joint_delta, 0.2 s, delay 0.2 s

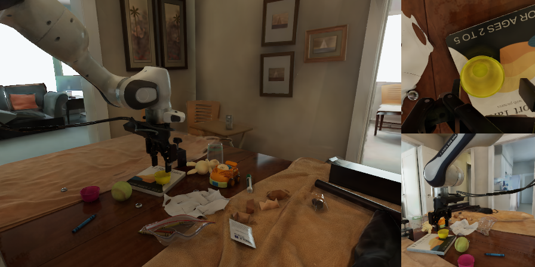R joints 49 40 -33 -99 27 131 0, 627 233 72, 0 1 -100, -9 100 1, 74. Camera 207 -453 415, 64 72 -26, 75 -66 -1

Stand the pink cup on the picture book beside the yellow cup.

R651339444302432549607514
